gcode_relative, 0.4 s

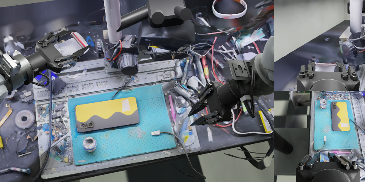R 386 -181 102, -1 46 -89, 100 3 0, 25. L 656 61 85, 56 -76 -33, -83 -54 -16, 57. Camera 111 -2 955, 40 -6 -92, -16 -99 0

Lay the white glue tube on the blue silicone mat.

T1 G91 G1 X0.0 Y0.0 Z0.0 A0.0 B0.0 C0.0 S24.6
T2 G91 G1 X-45.4 Y-5.0 Z2.2 A-0.5 B-0.3 C-0.3 S43.9
